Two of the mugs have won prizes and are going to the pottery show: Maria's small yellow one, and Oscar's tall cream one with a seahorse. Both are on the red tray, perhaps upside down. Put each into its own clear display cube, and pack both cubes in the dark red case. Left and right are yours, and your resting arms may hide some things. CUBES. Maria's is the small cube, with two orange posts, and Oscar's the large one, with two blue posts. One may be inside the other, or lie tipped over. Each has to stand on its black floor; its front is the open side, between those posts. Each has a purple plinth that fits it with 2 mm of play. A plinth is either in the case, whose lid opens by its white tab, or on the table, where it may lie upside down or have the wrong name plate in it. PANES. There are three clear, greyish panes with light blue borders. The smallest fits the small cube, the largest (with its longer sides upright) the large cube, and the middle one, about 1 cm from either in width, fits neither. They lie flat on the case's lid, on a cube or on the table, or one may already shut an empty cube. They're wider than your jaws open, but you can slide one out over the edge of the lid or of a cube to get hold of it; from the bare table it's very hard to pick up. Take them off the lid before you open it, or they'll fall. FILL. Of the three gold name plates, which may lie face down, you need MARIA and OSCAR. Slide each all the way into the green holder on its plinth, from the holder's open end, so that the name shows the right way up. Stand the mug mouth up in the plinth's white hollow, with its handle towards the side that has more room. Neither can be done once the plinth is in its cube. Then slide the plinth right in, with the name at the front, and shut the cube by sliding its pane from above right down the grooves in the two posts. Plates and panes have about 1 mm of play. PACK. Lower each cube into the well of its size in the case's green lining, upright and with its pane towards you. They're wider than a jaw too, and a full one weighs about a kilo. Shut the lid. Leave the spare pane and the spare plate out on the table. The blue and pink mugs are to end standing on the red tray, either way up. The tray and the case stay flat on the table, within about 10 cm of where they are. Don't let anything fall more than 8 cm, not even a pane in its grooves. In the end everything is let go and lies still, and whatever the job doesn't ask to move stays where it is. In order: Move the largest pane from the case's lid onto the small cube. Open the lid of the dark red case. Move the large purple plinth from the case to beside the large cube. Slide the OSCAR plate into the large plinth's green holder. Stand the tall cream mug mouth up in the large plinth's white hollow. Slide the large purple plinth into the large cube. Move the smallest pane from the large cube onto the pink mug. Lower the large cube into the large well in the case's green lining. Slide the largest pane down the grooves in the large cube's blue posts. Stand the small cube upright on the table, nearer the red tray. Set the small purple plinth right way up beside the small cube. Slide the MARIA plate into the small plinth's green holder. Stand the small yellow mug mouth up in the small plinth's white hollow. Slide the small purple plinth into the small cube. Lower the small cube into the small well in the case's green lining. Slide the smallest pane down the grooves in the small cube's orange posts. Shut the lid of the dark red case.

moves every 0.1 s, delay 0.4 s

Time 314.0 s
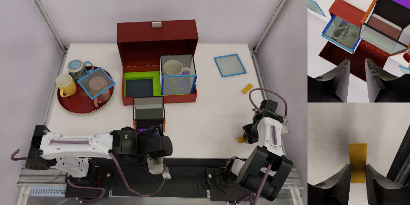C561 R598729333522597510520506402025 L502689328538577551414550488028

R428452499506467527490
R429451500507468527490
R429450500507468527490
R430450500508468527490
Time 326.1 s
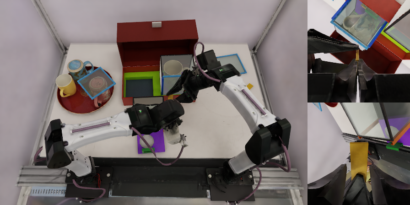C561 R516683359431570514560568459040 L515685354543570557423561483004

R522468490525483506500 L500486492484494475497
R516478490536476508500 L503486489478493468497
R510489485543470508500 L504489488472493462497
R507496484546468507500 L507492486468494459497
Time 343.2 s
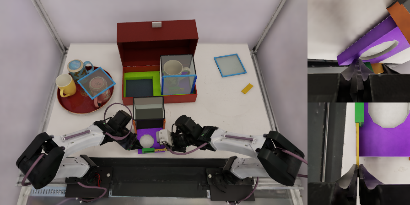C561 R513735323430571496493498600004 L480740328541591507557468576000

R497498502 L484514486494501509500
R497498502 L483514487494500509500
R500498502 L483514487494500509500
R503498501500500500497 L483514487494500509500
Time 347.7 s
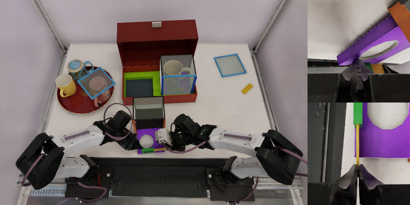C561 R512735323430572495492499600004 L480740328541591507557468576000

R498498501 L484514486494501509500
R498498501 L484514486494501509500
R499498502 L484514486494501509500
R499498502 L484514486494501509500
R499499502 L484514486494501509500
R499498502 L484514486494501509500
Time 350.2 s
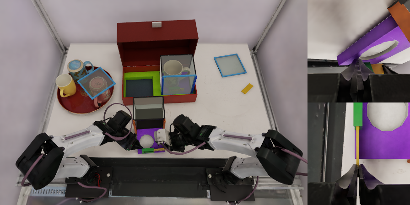C561 R512735323431572497493498600004 L480740328541591507557468576000

R488498500 L484514486494501509500
R488498500 L484514487494501509500
R487498500 L484514487494501509500
R488498500 L484514487494501509500
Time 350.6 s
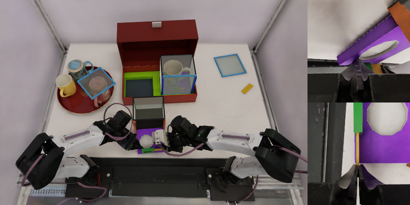C561 R510735322431572497493497600004 L480740328541591507557468576000

R488499500 L484514486494501509500
R488499500 L484514486494501509500
R487499500 L484514486494501509500
R488499500 L484514487494501509500
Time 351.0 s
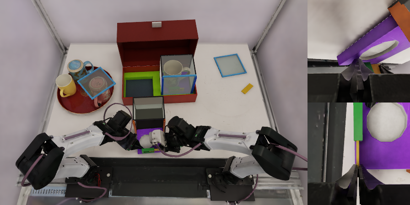C561 R506735322431572498493497600004 L480740328541591507557468576000

R489499499 L484514487494501509500
R489499499 L484514487494501509500
R488499499 L484514486494501509500
R489499498 L484514486494501509500
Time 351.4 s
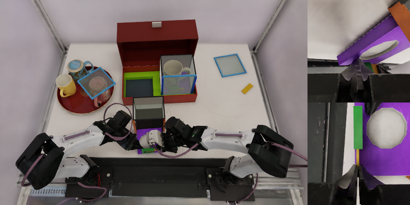C561 R504735322431572497493497600004 L480740328541591507557468576000

R492499499 L484514486494501509500
R495499499 L484514487494501509500
R496499499 L484514487494501509500
R497499499 L484514487494501509500
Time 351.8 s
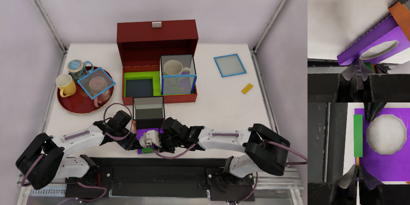C561 R501735322431572498493497600004 L480740328541591507557468576000

R497499499 L484514486494501509500
R497499499 L484514486494501509500
R497499499 L484514486494501509500
R497499500 L484514487494501509500
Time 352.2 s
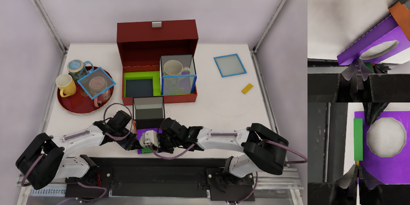C561 R500735322431572498494497600004 L480740328541591507557468576000

R498499500 L484514487494501509500
R498499500 L484514487494501509500
R498499500 L484514486494501509500
R498499500 L484514486494501509500
R498499500500499500523 L484514486494501509500
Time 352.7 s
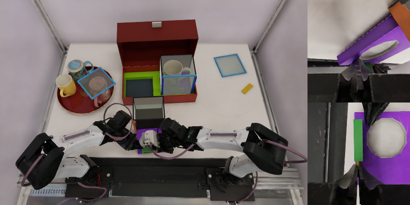C561 R500734322431572498494497600004 L480740328541591507557468576000

R498499500500499500523 L484514486494501509500
R498499500500499500520 L484514487494501509500
R508509496499500497500 L484514487494501509500
R514515494498500494500 L484514487494501509500
R514515494498500494500 L484514486494501509500
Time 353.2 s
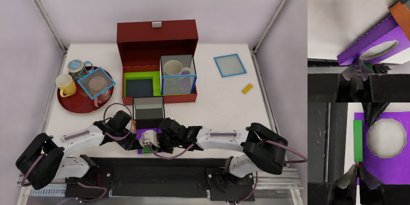C561 R497732323429570499494495600024 L480740328541591507557468576000

R514515494497500494500 L484514486494501509500
R513514495498500495500 L484514486494501509500
R511511496498500495500 L484514486494501509500
R508507497499500497500 L484514487494501509500
R504503499 L484514487494501509500
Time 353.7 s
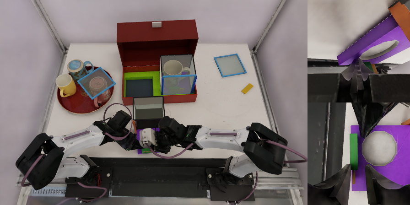C561 R496731323427569499494495600025 L480740328541591507557468576000

R502501500 L484514487494501509500
L485514486494501509500
L484514486494501509500
L484514486494501509500
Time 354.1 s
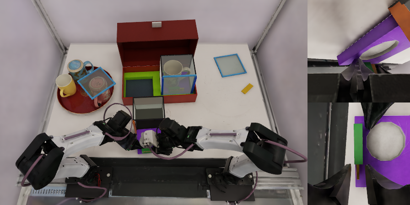C561 R499734321430572498494497600025 L480740328541591507557468576000

R499498501 L484514487494501509500
L484514487494501509500
L484514487494501509500
L484514487494501509500
L484514486494501509500
L484514486494501509500
L484514486494501509500
L484514487494501509500
L484514487494501509500
L484514486494501509500
L484514486494501509500
L484514486494501509500
L484514487494501509500
L484514487494501509500
L484514487494501509500
L494503492497501504500
L504493497499502499500
L507487499499502497500
L509481501499501495500
L503473498498502497500
L498465495498503499500
L500458499500503498500
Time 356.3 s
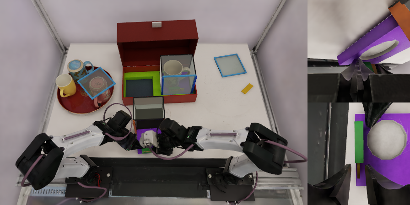C561 R499734321431572498494497600025 L480740328541591507557468576000

L502456502502503497500
L500469503501502498500
L498480503501501500500
L500487503
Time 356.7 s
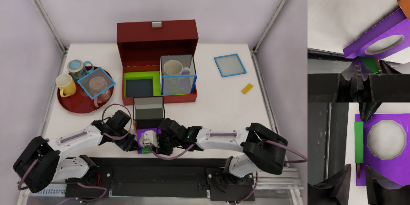C561 R499734321430572498494497600025 L478735325539592504558472577000

L503487505
L506485508503502497500
L507485509504502497500
L508485509504502497500
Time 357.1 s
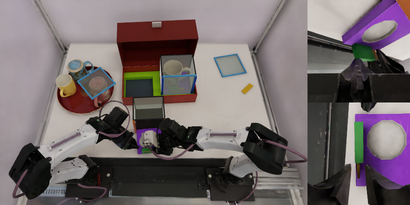C561 R499734321430572498494497600025 L476731325538592503558473577000

L508484510504502496500
L508486509504501496500
L505492505502501498500
L502497501
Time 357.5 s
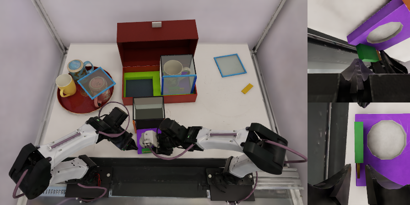C561 R499734321430572498494497600025 L476731324537593502559475577000

hold
hold
hold
hold
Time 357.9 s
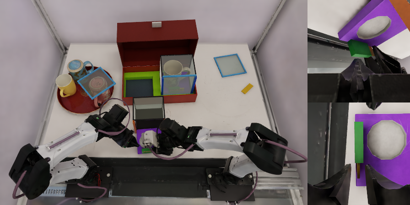C561 R499734321430572498494497600025 L477728327539592505559471576000

R512492498498499498500 L492500499500506502536
R523485495497497497500 L484499499500511503536
R537481492496496497500 L472492506503519504530
R545483489495496497500 L463487510506525505500
R558492486493495496500 L455480516510533505500
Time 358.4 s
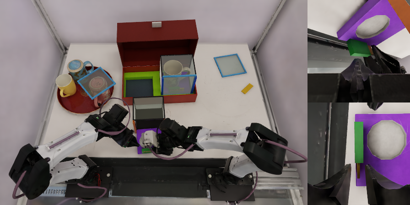C561 R500734321431572498494497600025 L477727327539592505559471575003

R569503481492494495500 L450477518512539506500
R579511478490494494500 L445475521513543506500
R580514474489493494500 L443475522514546506500
R571507476491493497500 L442477524515548506500
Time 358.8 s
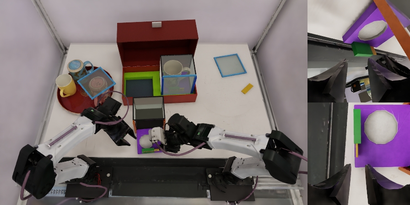C561 R508725322429571499494495600025 L470724332537593504568470567036

R562503478492492499500 L442480526516549506500
R550504479491492500500 L442484529516549506500
R539503480491492501500 L442486532516548506500
R525499488495493502500 L442490536515548506500
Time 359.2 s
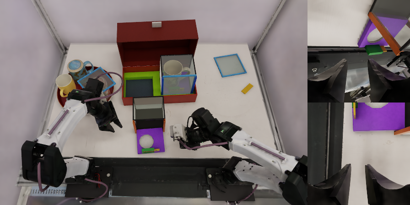C561 R529722324430571502496494600025 L454715344534594507587466537036

R517497496499494502500 L443493538515548507500
R507498495498494502500 L445498540515547507500
R501498493497495503500 L445502541514546506500
R496499491495496504500 L447505542514545506500
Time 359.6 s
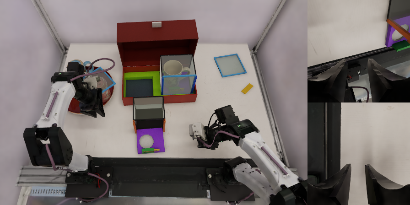C561 R547722325432573503498495600025 L433708359530595511595471490036

R495499490495497504500 L448506543514545505500
R495500491494499504500 L449507543514544505500
R495499491494499504500 L451507543513543505500
R496500492494500504500 L456508542512537504500
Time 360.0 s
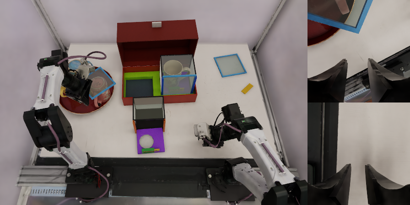C561 R550721326433574503495492600025 L418707372529595513586480454036

R497500494496500503500 L461511539510532503500
R498500497497500502500 L473509530507522502500
R499500498 L482505524505513501500
L494502512502507500500
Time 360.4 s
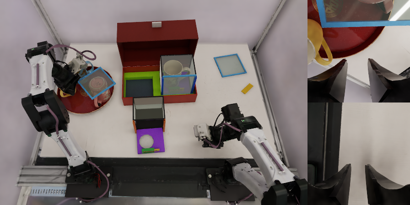C561 R550721324432573500493493600025 L401708388528595516564494423036

L501499504500504499500
L504501497499502498500
L505503495498501497500
L504504495498500497500
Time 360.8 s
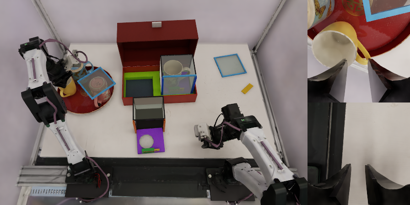C561 R549721324430571498493496600025 L390711399527594519547504412036

L505504495497500497500
L505504495497500497500
L504504496498500498500
L503504498
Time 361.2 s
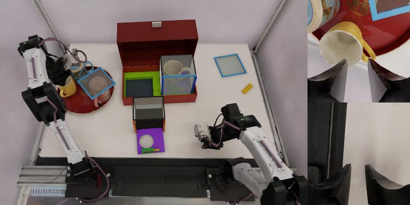C561 R549722323430571497493498600025 L389710401527594520545506411036

L501503499
L501503499
L500502499
L500502499
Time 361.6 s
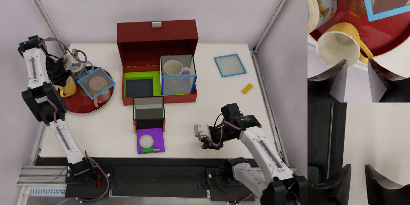C561 R549722323430571497493498600025 L390710400528594519545504411036

hold
hold
hold
hold
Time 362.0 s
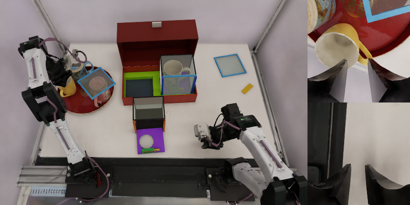C561 R549722323430571497493498600025 L390710399529594518545504411036

L498502505503497501500
L497505508505494502500
L498509508505495502500
L500505509505496503500
L501498510507498504500
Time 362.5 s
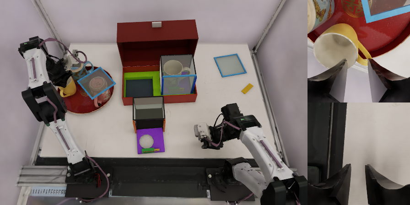C561 R549722323430571497493498600025 L390711399529594518545503411036

L502495510507499504500
L501492508506499503500
L500490507506499503500
L500490506505499503500
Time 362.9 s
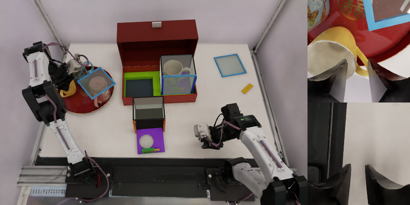C561 R549722323430571497493497600025 L391719399530594517547501412036

L500493503503499502500
L500493502
L499494502502500501500
L500495501
